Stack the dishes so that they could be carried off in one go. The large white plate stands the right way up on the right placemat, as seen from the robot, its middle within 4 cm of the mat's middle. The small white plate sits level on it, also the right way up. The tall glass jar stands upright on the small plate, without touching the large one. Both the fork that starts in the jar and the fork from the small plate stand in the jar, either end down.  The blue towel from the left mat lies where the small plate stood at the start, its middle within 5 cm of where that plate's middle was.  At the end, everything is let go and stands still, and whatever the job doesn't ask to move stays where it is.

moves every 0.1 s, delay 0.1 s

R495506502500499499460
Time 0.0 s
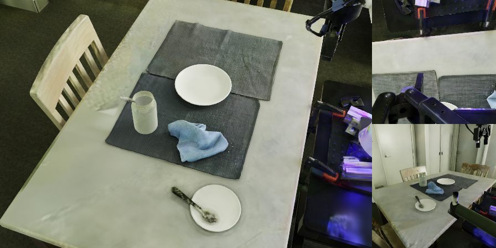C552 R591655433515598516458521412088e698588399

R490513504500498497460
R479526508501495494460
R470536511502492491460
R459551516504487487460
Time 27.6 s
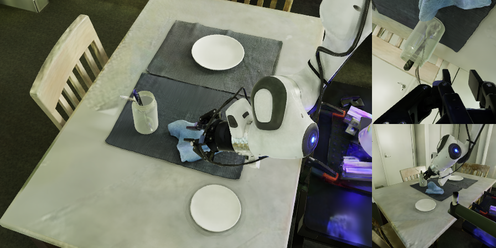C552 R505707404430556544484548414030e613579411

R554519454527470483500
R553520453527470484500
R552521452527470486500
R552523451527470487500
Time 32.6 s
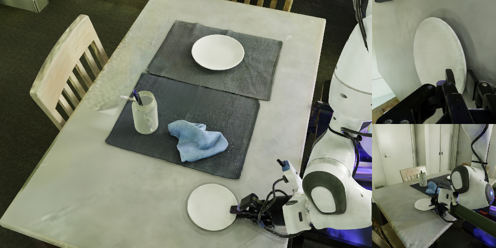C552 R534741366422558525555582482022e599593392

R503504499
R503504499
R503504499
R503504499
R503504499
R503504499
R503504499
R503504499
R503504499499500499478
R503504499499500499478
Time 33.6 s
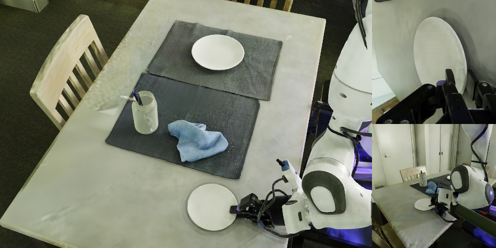C552 R534741366422558525555581482020e599593392

R502503499499500499481
R500500499500500500490
R500498499500501500494
R500498499500501500494
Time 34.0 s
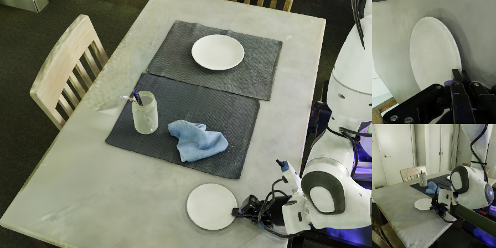C552 R534742366423559525556581482006e599593392

R501493499500500500494
R501487500
R501474500
R501460500
R501442510501503501494
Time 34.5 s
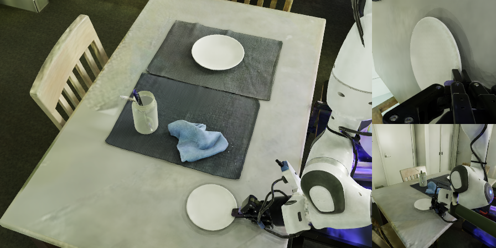C552 R534741365423560524557580481006e600592393

R502427521502506501494
R503417541502511501495
R504412558502514501495
R505416572502517501495
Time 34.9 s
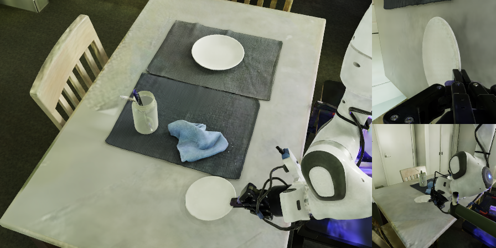C552 R532727369426561529556579477004e609583399

R506422581502519501496
R508433586502520501496
R508441587502521501496
R509450586501523501496
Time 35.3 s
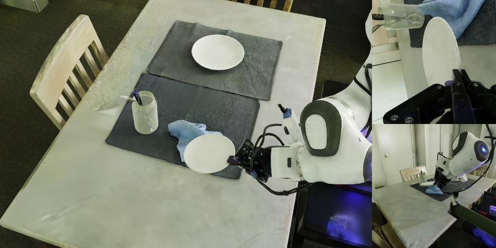C552 R530708391433560543550580467004e625574408

R508457585501524500496
R508464584500524500496
R507469584500524500496
R506475585500525500496
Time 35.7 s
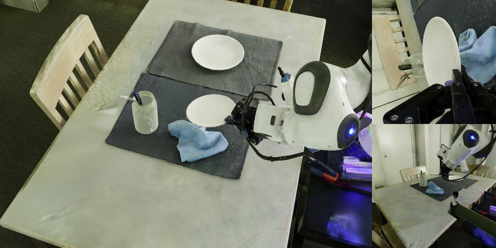C552 R530698417445560558540580456004e635571413

R506480585501526500496
R504484584501526499496
R502488583501526499496
R499496582501526499496
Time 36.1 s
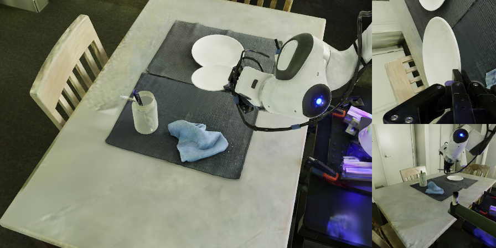C552 R531695443461560570527580446004e635570417

R498504581501526498496
R497513581501526498496
R495519580501526498496
R494526579501525498496
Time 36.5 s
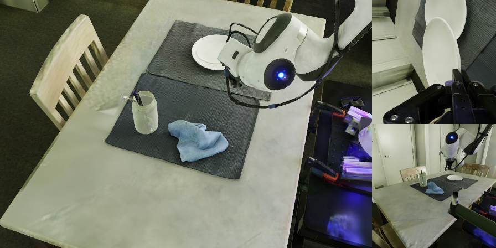C552 R531696468480560577513580441004e627572421

R493530578501525498496
R493539576501524499496
R492545574501524500496
R492548563501521500496
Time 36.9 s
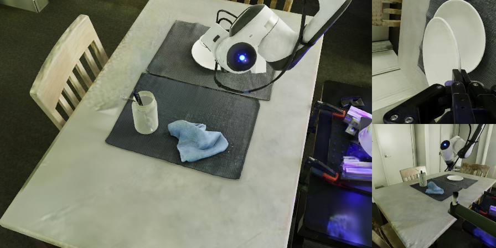C552 R531705492499561579501579439004e612579428

R492549553501518500496
R491544537501514501496
R491539525502511501496
R492527513501508501496
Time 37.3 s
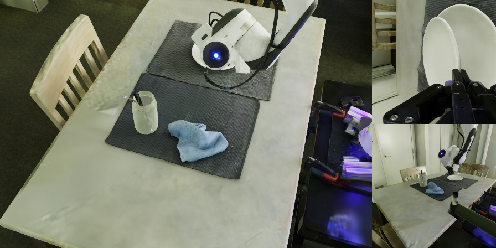C552 R530720509512561578492579439004e598590436

R493518506501506501496
R495506502501505501496
R497498500501504501496
R499494500502503501496
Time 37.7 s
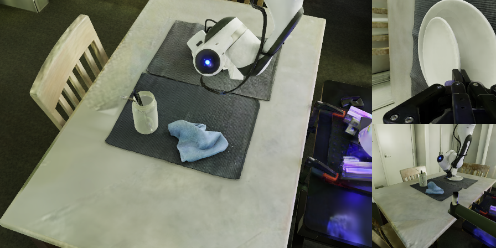C552 R529728511515561578490579440004e591597438

R500492499502503501496
R501492499502503501496
R501492499502503501496
R501492499
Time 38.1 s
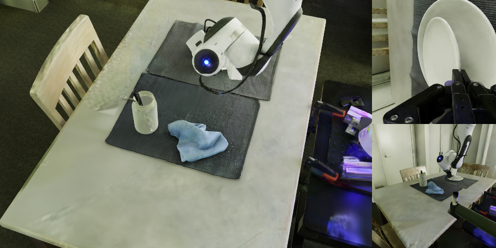C552 R528729512515561577489579440004e591597438

R501493498
R501494497
R501495497
R502496499
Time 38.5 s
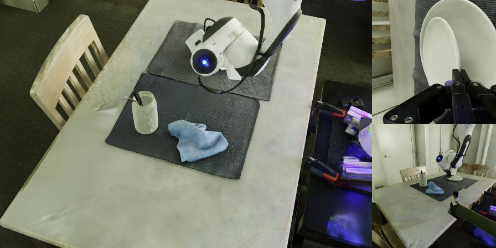C552 R528727511517560578488580441004e591597437

R502497500
R502498501
R502498500
R502499499
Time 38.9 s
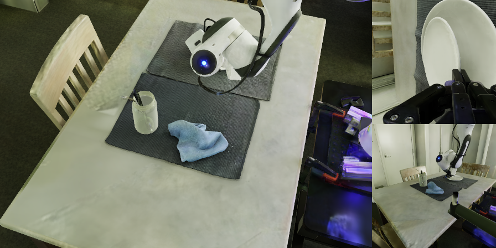C552 R528727511517560579488580442004e591597437

R502499499
R502500499
R502501499
R501501499
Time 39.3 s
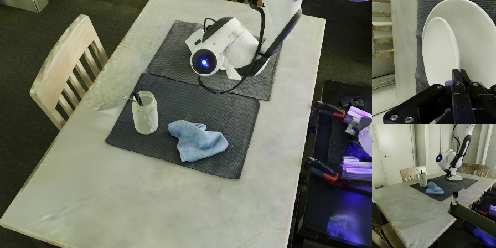C552 R528726511517560579487580442004e591597437

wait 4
R499505500
R499509500
R499517500
R498524500
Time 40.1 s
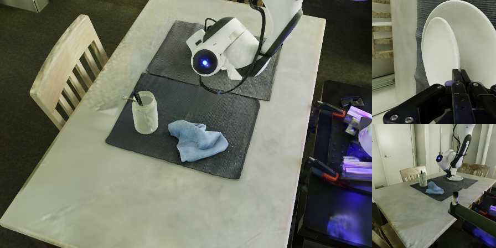C552 R529727511517560578488580442004e591597437

R497529500
R495531501
R493527502
R490522504
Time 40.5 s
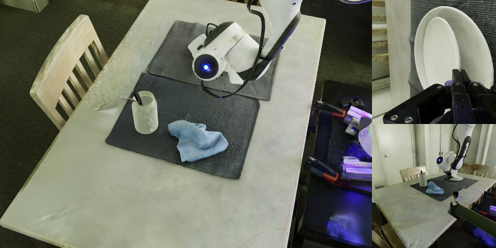C552 R531732510519560578488580441004e590599437

R488516505
R488513505
R489512505
R489512504
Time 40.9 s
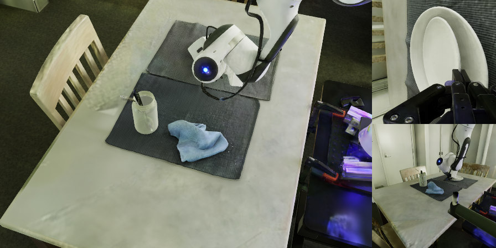C552 R531734510519560577488580441004e588600437

R489512504
R490512504
R491512504
R493510503
R496507502
